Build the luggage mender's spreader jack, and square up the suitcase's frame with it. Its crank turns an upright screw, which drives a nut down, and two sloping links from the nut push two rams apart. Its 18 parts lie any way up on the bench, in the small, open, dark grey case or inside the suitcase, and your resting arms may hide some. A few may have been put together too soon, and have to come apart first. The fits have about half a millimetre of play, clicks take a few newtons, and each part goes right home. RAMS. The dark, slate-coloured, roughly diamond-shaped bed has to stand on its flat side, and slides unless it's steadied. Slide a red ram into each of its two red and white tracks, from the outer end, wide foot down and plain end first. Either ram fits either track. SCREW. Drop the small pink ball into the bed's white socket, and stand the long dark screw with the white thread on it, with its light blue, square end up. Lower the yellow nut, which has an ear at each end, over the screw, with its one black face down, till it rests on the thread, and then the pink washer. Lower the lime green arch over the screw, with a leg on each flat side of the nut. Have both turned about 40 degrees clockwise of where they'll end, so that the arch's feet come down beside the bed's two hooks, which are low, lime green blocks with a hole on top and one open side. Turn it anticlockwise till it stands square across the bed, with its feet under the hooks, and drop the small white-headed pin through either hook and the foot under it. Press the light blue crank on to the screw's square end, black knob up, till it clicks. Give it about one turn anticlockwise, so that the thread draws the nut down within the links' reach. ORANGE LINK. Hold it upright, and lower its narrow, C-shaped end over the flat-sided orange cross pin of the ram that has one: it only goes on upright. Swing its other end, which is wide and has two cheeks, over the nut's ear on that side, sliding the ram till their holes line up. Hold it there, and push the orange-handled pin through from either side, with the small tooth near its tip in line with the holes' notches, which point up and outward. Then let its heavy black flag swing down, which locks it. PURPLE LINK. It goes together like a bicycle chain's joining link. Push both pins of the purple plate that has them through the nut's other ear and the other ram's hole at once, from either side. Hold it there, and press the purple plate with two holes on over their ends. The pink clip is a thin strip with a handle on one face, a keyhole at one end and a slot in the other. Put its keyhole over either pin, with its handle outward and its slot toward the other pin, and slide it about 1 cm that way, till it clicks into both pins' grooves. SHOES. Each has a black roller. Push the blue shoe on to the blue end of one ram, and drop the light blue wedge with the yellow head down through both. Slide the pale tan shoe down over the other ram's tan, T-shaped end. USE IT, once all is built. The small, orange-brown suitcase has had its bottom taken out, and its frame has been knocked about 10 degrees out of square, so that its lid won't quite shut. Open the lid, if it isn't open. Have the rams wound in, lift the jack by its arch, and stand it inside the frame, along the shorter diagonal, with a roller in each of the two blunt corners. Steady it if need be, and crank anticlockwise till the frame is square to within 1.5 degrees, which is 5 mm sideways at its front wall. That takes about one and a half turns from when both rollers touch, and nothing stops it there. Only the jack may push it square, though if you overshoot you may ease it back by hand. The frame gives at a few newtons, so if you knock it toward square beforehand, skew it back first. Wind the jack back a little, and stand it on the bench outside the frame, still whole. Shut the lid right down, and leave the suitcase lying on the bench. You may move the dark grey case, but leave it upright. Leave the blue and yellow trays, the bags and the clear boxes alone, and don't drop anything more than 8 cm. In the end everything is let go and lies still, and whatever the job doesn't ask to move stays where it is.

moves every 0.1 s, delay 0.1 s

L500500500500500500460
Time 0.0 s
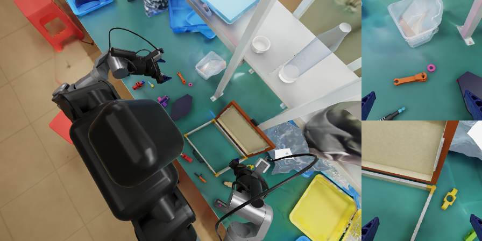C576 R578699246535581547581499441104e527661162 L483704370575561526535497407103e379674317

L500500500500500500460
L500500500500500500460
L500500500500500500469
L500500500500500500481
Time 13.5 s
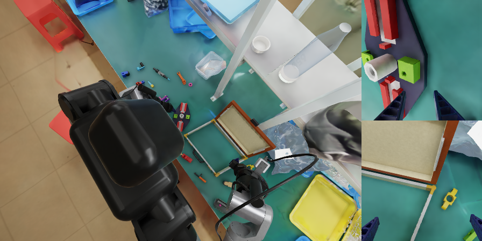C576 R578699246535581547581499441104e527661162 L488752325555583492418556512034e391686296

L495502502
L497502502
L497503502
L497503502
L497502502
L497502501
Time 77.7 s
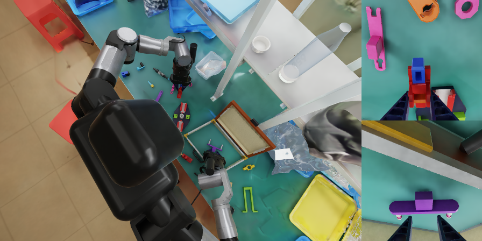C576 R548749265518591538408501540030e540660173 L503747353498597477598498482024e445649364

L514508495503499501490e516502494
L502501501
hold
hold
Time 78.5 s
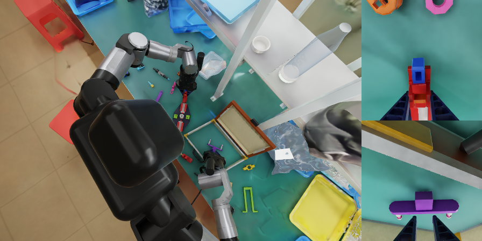C576 R548749265518591538408501540009e540660173 L506749351497598480598499482024e452651361

hold
hold
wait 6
R496499506500499501500e501502504
R484494523501497504500e506508515
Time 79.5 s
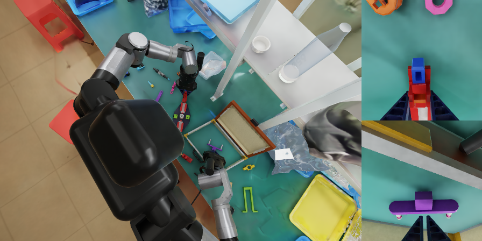C576 R548749266517591538408501540007e541661175 L506749351497598480598499482024e452651362

R467487545502492507500e512514531
R450479560503486509500e517516546
R437472562502481509500e519513557
R428467554499477508500e518508565
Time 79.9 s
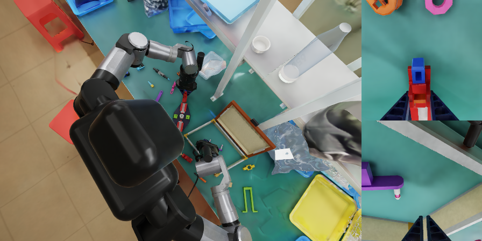C576 R529741286499591541404488524007e546665190 L506749351497598480598499482024e452651362

R426466541497474506500e515502567
R434470526496474503500e511496561
R449477512497478501500e507492548
R470486504498486500500e504493529
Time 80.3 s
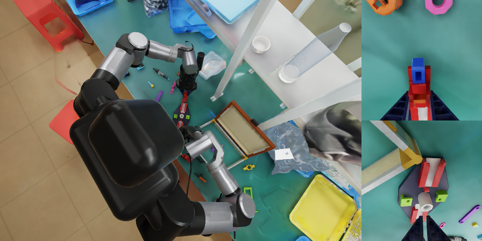C576 R501729298480592533402482490007e551666211 L506749351497598480598499482024e452651362

R489495500499495499500e501497512
R498500500
hold
hold
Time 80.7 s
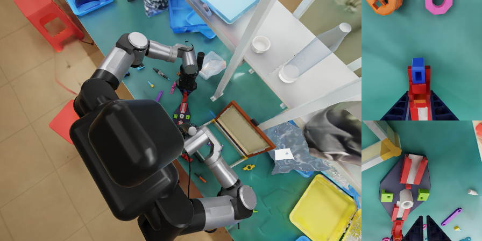C576 R499728298479593531402482486007e551666216 L506749351497598480598499482024e452651362

hold
R500517502e496507499
R500551502e486519495
R499562496e484523492
R499537493e490513495
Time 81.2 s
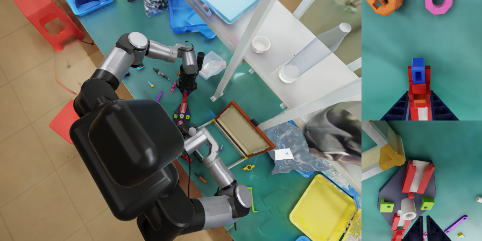C576 R499743298479593531403483486007e548669216 L506749351497598480598499482024e452651362

R500509498
hold
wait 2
R500503501
R501506500
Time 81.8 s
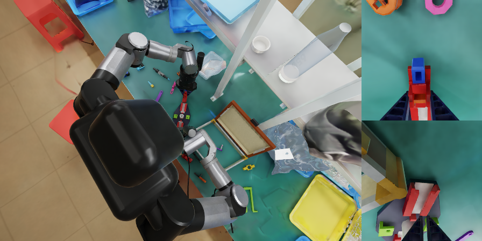C576 R499746298479593531403483486007e546671214 L506749351497598480598499482024e452651362

R501508499
R501508499
R500507499
R500505499
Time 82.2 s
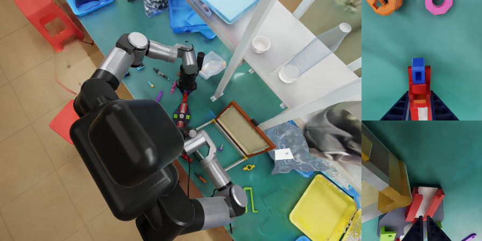C576 R499749298479593531402483486007e546672214 L506749351497598480598499482024e452651362

R500505499
R500505499
R499505499
R499505499
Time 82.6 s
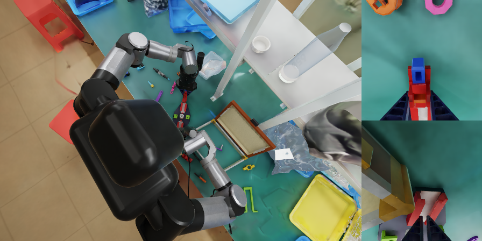C576 R499750298479593531402483486007e545673214 L506749351497598480598499482024e452651362

R500505499
R500505499
R500504499
R499504499
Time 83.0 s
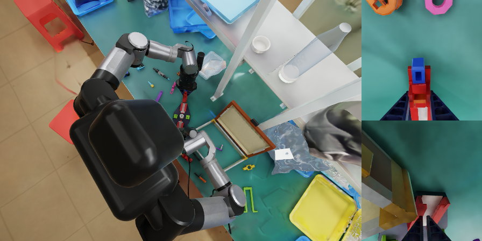C576 R500752298479593531402483486007e545673214 L506749351497598480598499482024e452651362

R499505499
R499506499
R500507497
R501507496
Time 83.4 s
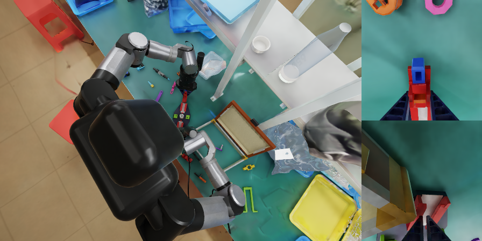C576 R499752299479592532403482486006e545673214 L506749351497598480598499482024e452651362

R501507495
R501507494
R501507494
R501507494
R501507494
R501507494
R501507494
R501507494
R501507494
R501507494
R501507494
R501507494
R501507494
R501507494 L501502500500500500506
R501507494 L502504501500501499500
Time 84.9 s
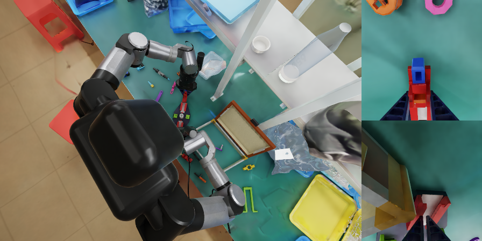C576 R499752299479592533403482486006e545674214 L506749352497598480598499483024e452651361

R501507494 L501504498
R501507494 L499502495
R501507494 L498501492
R501507494 L497502493
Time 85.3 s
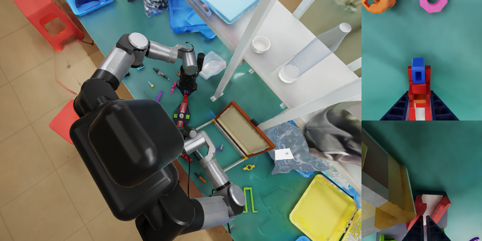C576 R499752300479592533403482486006e544674214 L507749350498598480598498482024e452651361

R501507494 L497502492
R501507494 L498502492
R501507493 L498502492
R502507493 L498501491
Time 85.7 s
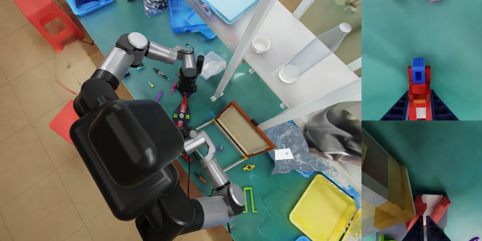C576 R499752300479592533403482485006e544674214 L506750348498598480598498482024e452651362

R502507493 L497501488
R501507493 L497501485
R501507493 L497501484
R502507493497501500500 L497501486
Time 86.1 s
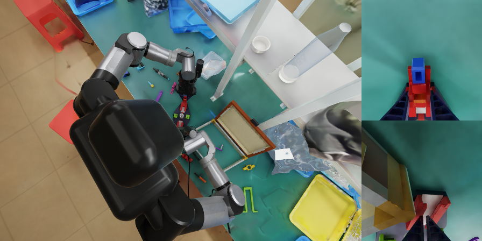C576 R499752300479592533403482485006e544674214 L506750343498598480598498482024e451651362

R502507493497501500500 L497501489
R502507493 L498501493
R502507493 L498501494
R502507493 L498501494
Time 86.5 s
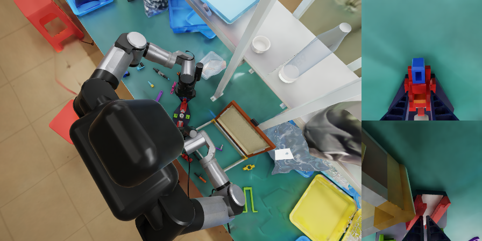C576 R499752300478592533403482486006e544674214 L505750340498598480598498482024e450651362

R502507493 L498501493
R502507493 L497501492
R502507493 L497501490
R502507493 L498501491
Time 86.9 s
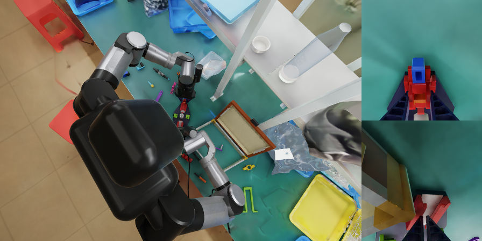C576 R499752300478592533403482486006e544674214 L505750338498598480598498482024e450651362

R502507493 L499501496
R502507493 L499501497
R502507493 L499501498
R502507493 L499501498
R502507493 L499501498
R502507493 L499501499
R502507493
R502507493
R502507493
R502507493
R502507493
R502507493
R502507493
R502501493 L500500500500500500514
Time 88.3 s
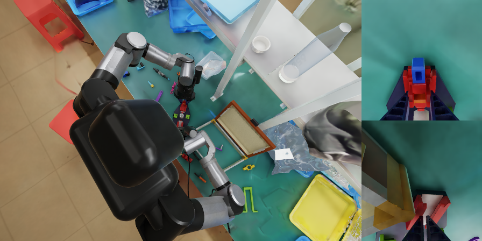C576 R499752300478592533403482486006e545673214 L504750337498598480598498482024e450651362

R502495493 L500500500500500500509
R502491494 L500500500500500500505
R501488499
R501489500
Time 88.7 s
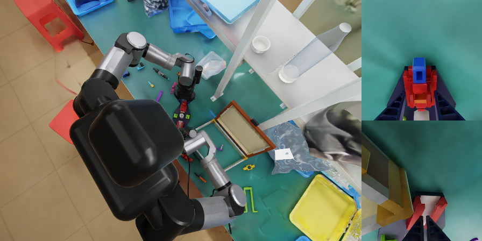C576 R499749298479593530403482487006e546672214 L504750337498598480598498482034e450651362

R501490500
R501492500
R501496500 L500497500
L500494500
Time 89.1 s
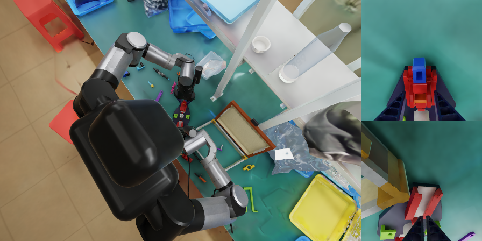C576 R499747298479593531403482486006e546671214 L504750337498598480598498482034e450651362

L500493501
L502493501
L502493501
L502493501
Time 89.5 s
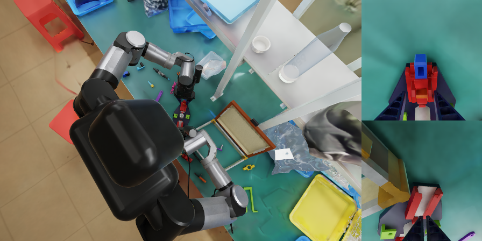C576 R499747298479593531403482487006e546671214 L504748337498598480598499482034e450650363

L501494501
L501495501
L501495500
L501494501
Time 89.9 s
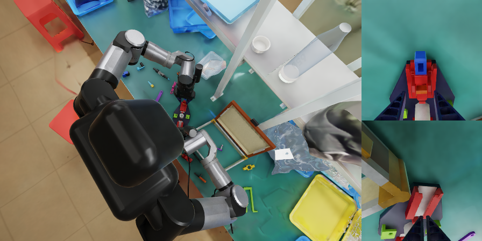C576 R499747298479593530403482487006e546671214 L504747337498598480598499482034e449649363

L501494501
L502494501
L502494500
L501494501
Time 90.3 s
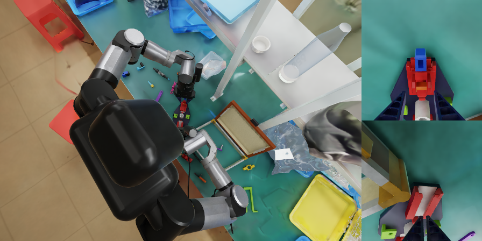C576 R499747298479593530403482487006e546671214 L504745337498598480598499482034e449648364

L501494501
L501494501
L502495500
L501497500
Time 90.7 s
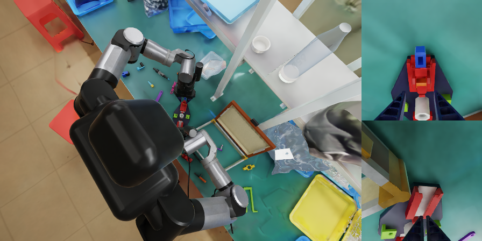C576 R499747298479593530403482487006e546671214 L504743338498598480598499482034e449647364

L501498500
L501498501
L501498501
L501498501
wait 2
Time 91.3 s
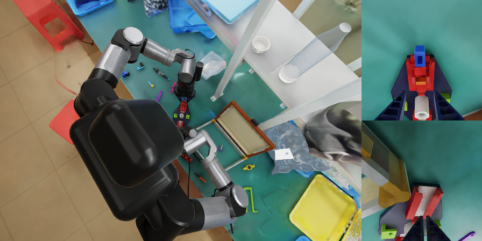C576 R499747298479593530403482487006e547671214 L504743338498598480598498482034e449647364

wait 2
R500494500500500500524
R500488500500500500524
R500484501500500500514
R500485501
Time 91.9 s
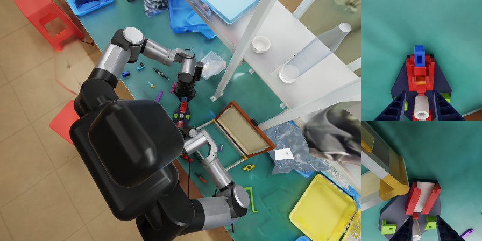C576 R499743297479593530402482487029e548670214 L504743338498598480598498482034e449647364

R500487501
R500488500
R500486500
R500485501
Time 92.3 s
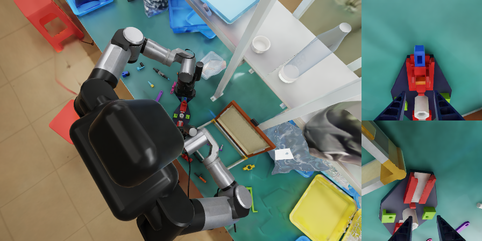C576 R499737297479593530402482487030e549668215 L504743338498598480598498482034e449647364

R500485501
R500488501
R500493501
hold
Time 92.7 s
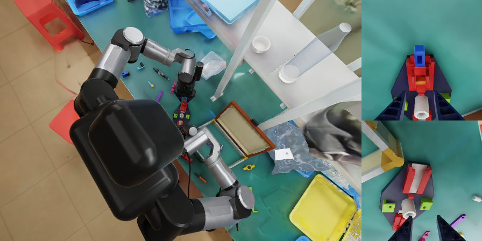C576 R499733298479593530402482487030e550666216 L504743338498598480598498482034e449647364

hold
hold
R498504491499494497500e502498501
R493512469494479490500e505491508
R493521440488463481500e509483517
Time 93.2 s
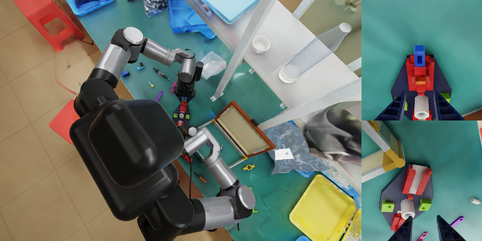C576 R499735292482595524404488475030e552664218 L504743338498598480598498482034e449647364

R503522422484453476500e510477521
R518517417482451476500e510475521
R527508428483458480500e508477518
R522503452488473487500e505484511
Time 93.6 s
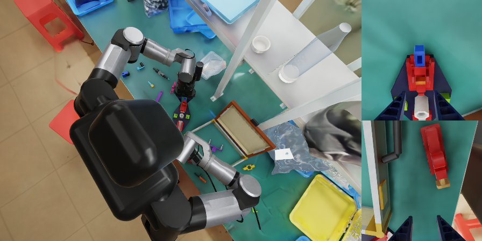C576 R505741261508600497438502422030e555656224 L504743338498598480598498482034e449647364

R511501480495489495500e502493505
R502500495499497499500
hold
hold
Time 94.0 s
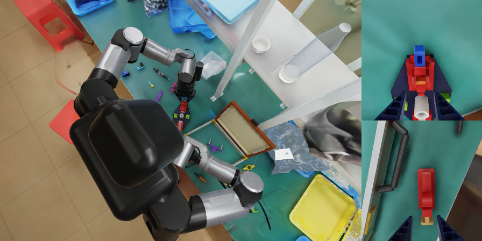C576 R507741256512599493445501416030e556653226 L504743338498598480598498482034e449647364

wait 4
R500505500
R501510499
R500511498
R500510497
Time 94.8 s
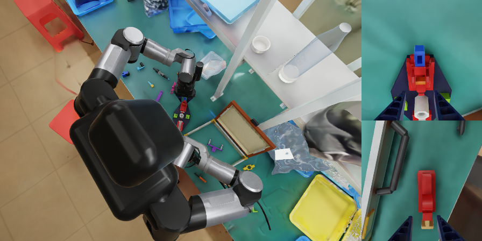C576 R508744256513599493446501416030e555654226 L504743338498598480598498482034e449647364

R500509498499500500500
R500507498
R500507499
R500507499
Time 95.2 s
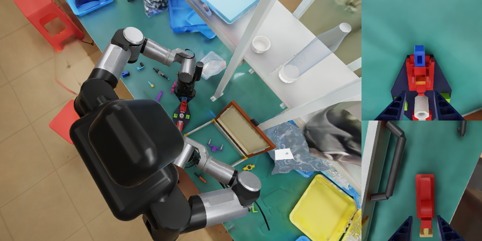C576 R508747255513599493446501416030e555656225 L504743338498598480598498482034e449647364

R500507499
R499506500
R499505499
R499505499
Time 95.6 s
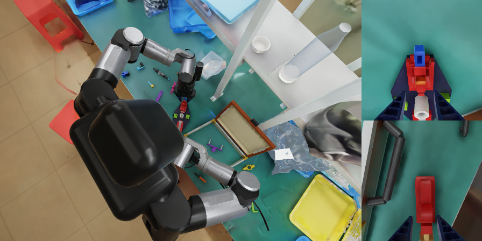C576 R508749255513599493446501416030e554657225 L504743338498598480598498482034e449647364

R500505499
R500504500
R500504500e497508495
R499505500e497508494
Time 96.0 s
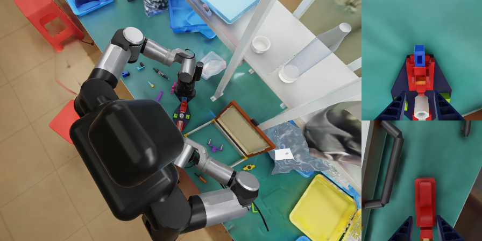C576 R508751255513599492446501416030e554658224 L504743338498598480598498482034e449647364

R500504500
R501504500
R500504500
R500505500
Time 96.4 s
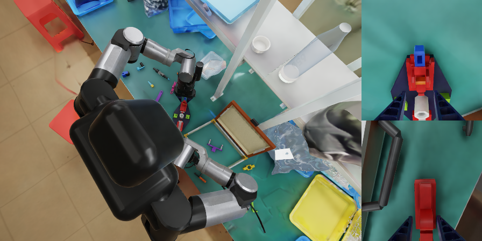C576 R508752255513599492446501416030e553659223 L504743338498598480598498482034e449647364

R500505500
R499504500
R499502499500501500470
R499501500500500500470
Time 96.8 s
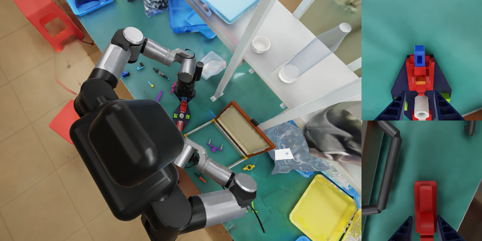C576 R508754255513599493445501416017e553660223 L504743338498598480598498482034e449647364

R500500499500500500484
R500500499500500500487
R500500499500500500487
R500500500500500500487
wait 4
R497496503
R495492507501500502490
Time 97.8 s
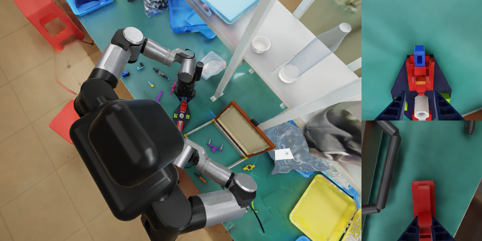C576 R508753254514599492445501416014e553660223 L504743338498598480598498482034e449647364

R492490511502500503490
R493490511
R492493512502500502490
R491496514502500503490
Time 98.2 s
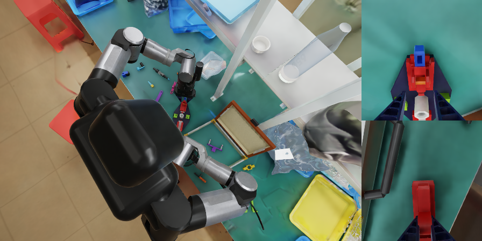C576 R505750258510599494445501416014e553660225 L504743338498598480598498482034e449647364

R490498514502500503490
R490498515503500503490
R490498514503500503490
R492498512
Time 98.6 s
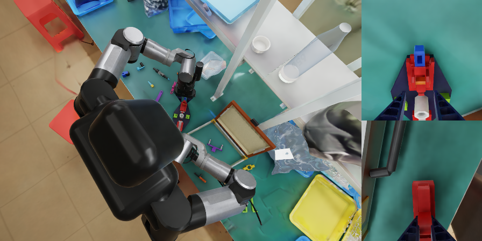C576 R502749263507600497445501417014e552660227 L504743338498598480598498482034e449647364

R491498512501499502490
R491498513502500503490
R491498514503500503490
R490498514502500503490
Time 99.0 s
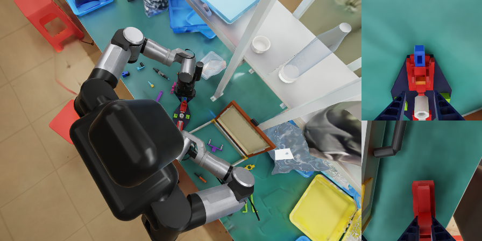C576 R498749267503600499445501417014e551661229 L504743338498598480598498482034e449647364

R489498513502500503490
R492498512
R496499507501477501490
R498499504501455501490
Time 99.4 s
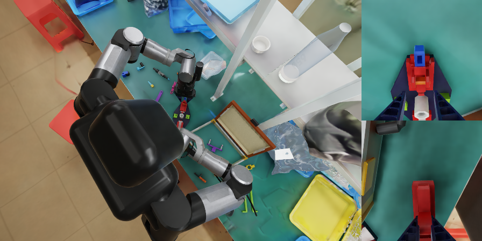C576 R495748271500600501457501410014e550660233 L504743338498598480598498482034e449647364

R501500502501448500490
R501500501500448499490
R501500501500448499490
R501500502500448500490
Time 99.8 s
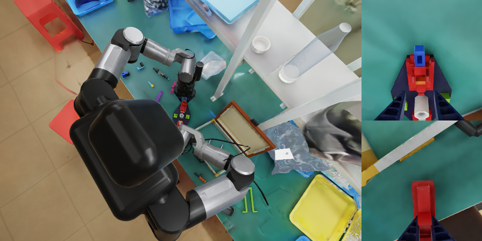C576 R495748271499600501534501406014e551652241 L504743338498598480598498482034e449647364

R501500502500448500490
R501500502501448499490e493491517
R500500501501448499490e493494514
R500501500500448500490
